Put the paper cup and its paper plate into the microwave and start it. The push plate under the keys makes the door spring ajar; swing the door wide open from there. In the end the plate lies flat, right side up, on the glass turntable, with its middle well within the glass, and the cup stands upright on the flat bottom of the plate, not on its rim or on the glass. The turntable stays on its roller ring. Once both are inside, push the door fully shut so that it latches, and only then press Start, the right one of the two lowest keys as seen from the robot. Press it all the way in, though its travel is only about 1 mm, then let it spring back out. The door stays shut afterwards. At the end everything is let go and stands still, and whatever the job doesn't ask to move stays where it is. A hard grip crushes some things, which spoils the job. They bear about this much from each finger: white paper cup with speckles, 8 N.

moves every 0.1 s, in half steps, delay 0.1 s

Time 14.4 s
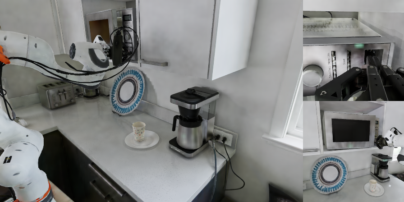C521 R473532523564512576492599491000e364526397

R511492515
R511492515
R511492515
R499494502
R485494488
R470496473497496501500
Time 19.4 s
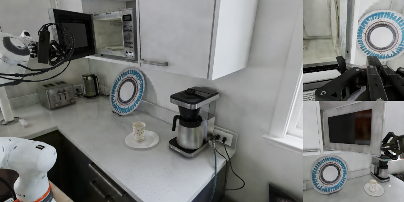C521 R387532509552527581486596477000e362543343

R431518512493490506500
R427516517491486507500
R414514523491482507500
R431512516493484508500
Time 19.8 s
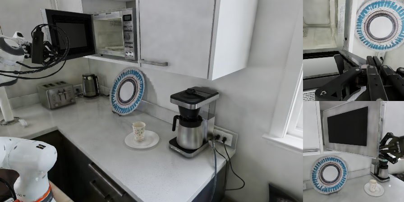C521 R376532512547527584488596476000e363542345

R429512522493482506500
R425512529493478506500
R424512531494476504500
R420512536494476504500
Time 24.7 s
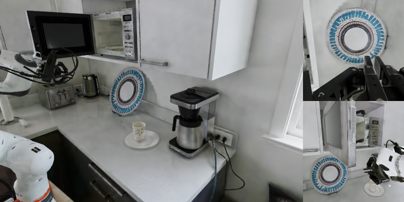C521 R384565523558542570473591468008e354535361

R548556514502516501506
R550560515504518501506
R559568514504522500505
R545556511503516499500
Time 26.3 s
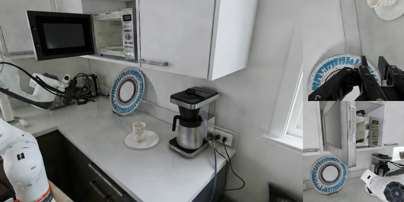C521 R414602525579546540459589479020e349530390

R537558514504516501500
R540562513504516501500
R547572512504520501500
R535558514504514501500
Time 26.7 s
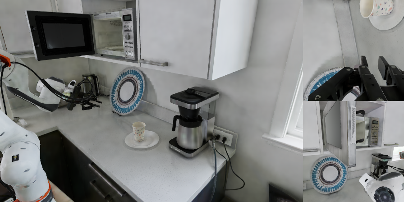C521 R421611524583546530457589483020e354529399

R535562516505514504500
R538564513506516502500
R539572511506518502500
R528560515507514505500
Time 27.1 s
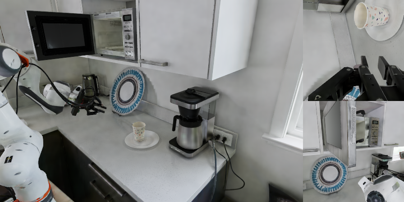C521 R427620523587545520457589486020e365527408

R515544523508506512500
R520558525509510514500e687524553
R532570517509514510500
R536588512508518507500
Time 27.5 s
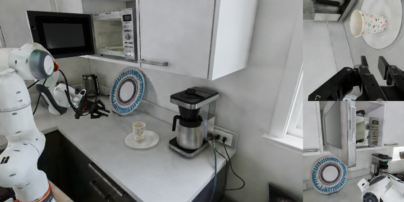C521 R433626522588545513456589491020e388527416

R523582513506512507500
R525588514504514506500
R527582513505516504500
R529580513506516500500
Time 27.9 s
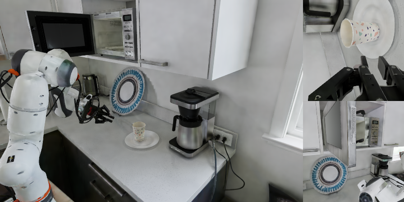C521 R438636520588548504452588495020e405533424

R524566516506512500500
R520560516507508498500
R517550517507508498500
R515542517508506497500
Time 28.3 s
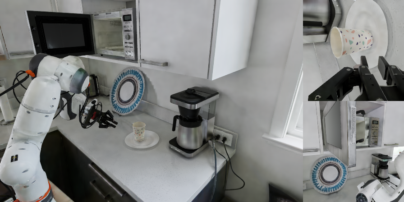C521 R443645519587550495450587499020e413540431

R512536518508504497500
R508532518506502496500
R506524517507500494500
R506522517507500494500e498514523
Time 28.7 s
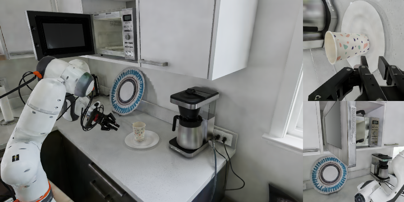C521 R445650519586550491450586501020e416543434

R506522517508500495500
R506522517508500495500
R504522517508500495500
R502518516506498496500
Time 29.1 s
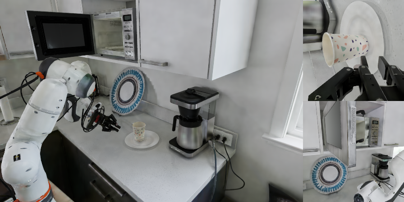C521 R447652519586550489450587503020e417545435

R499514515506496496500
R498510516507496494500
R496508516507496494500
R498506516507496494500
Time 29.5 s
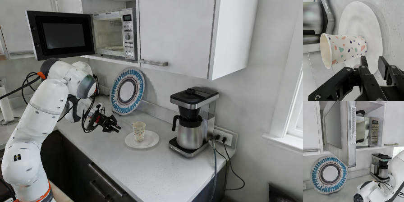C521 R447653519586550488450586503020e417546436

R498506516507496494500
R498506512506496496500
R499506508503496497500
R500504504
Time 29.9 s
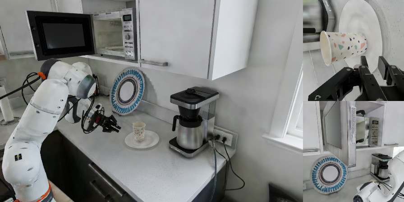C521 R447654520587549490451587505020e417546437

hold
hold
hold
hold
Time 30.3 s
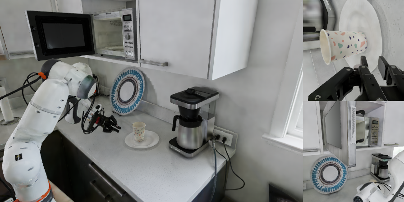C521 R447654521587548491452588505020e417547438

R503518497
R508536495
R512558492
R514574491
R514572492
R516562493
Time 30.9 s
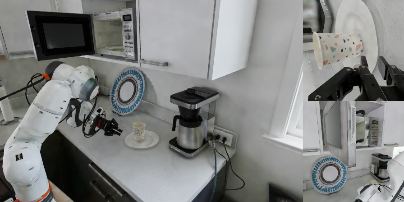C521 R449661519588547491453588504020e419550440

R519540496
R523524500
R526512504
R528506504
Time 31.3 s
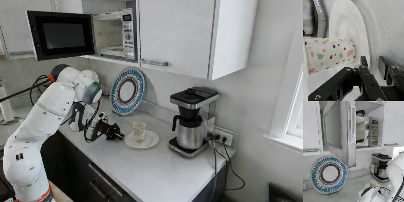C521 R453667518588547491453588504020e422553441

R531506503e502494490
R532506501e502492490
R523506500
R515504499
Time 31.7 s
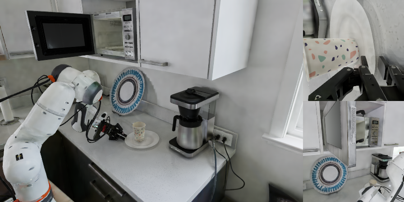C521 R457667518588547491454588505020e422553441

R507504498500498504480
R504504500498498506480
R503504499499498504482
R503504499499498504493
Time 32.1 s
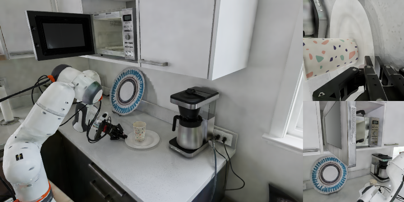C521 R458667518588547491453588506006e422553441

R503504499499498504495
R501504498499498504495
R501504498500498504495
R498504499
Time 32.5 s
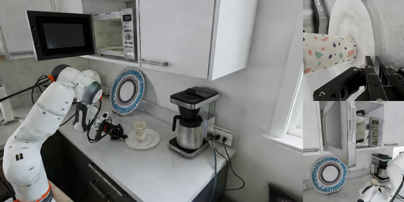C521 R458667518588547491453588505005e422553441

R497504497
R495506496
R495504496
R495494496500500496495
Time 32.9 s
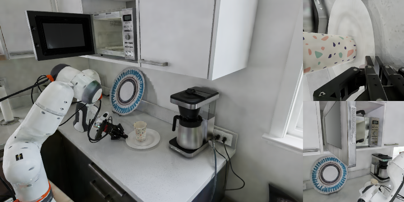C521 R459667519588548492453588505005e422552440

R495484496498500489495
R497470497497500480495
R499458497496502471495
R501440498496502460495
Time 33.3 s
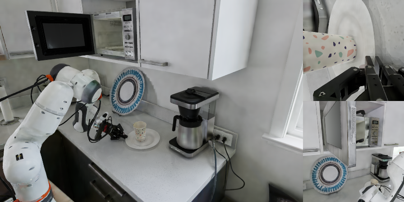C521 R458667518588546492454589504005e421552441

R502428501498502454495
R502418505499500457496
R502414505499500463497
R504414506501502470498
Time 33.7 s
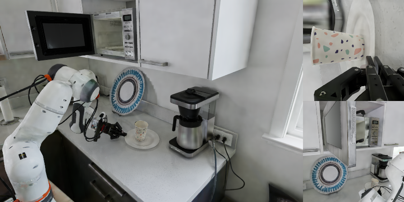C521 R458661517594533491467594501002e418552444

R507414505501502475498
R507426505502502479498
R506440502501502481498
R502452501499502485498
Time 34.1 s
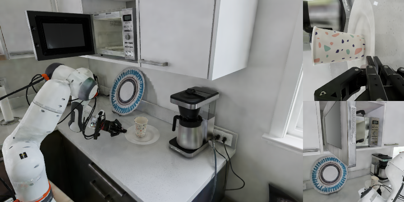C521 R458655518595528491472596502002e416551443

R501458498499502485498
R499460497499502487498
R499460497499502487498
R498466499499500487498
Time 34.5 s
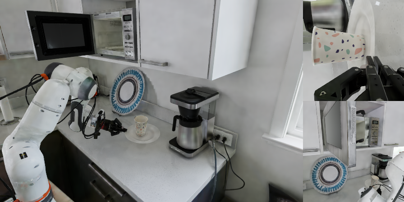C521 R458653518596527491474596503002e415550443

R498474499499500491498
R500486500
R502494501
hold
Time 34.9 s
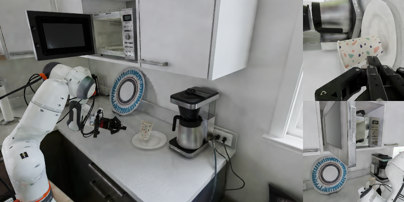C521 R458649518597522490478598502000e414550443

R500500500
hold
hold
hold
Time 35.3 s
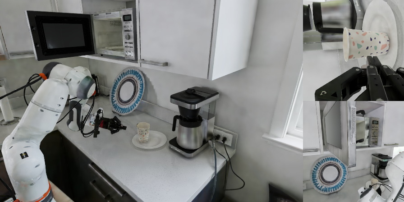C521 R458649518597522490479598502000e414550443

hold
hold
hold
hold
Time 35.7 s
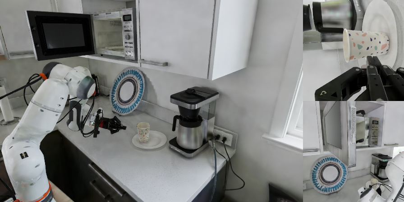C521 R458649518597522491478598502000e414550443

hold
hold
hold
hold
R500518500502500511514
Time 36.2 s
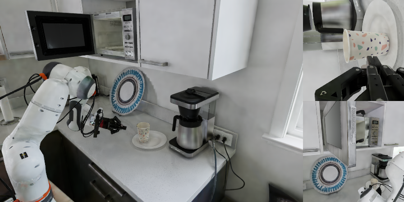C521 R458649518597522490478598502000e414549443

R503538499502500522507
R503560497503500536513
R504568495505502543500
R501560492505504538507
